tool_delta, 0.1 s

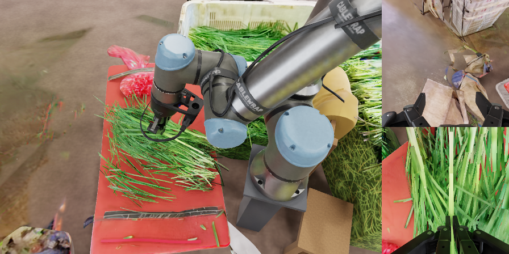R -85 665 438, -17 98 1, -42 -6 -90, 7. L -322 266 -338, -47 87 14, 29 1 96, 87. Camera 1120, 0 83 56, 100 -1 0

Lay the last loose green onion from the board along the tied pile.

R503499516500500500518 L500500500500500500501
